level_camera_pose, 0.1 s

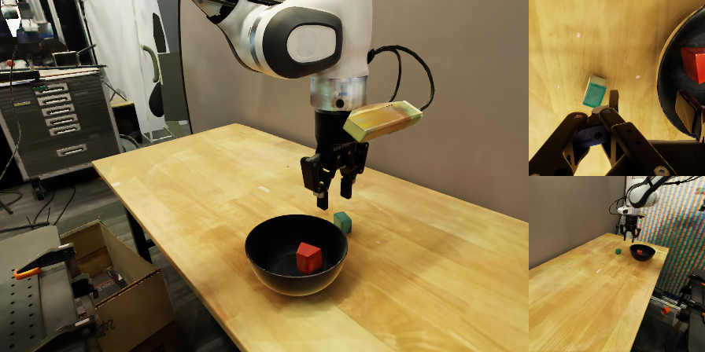R 108 302 526, -1 100 -1, -81 -1 -59, 52. Camera 409, -3 43 90, 100 6 0
R527576382499600499419499441052

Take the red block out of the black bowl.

R519575374500600500427500432053
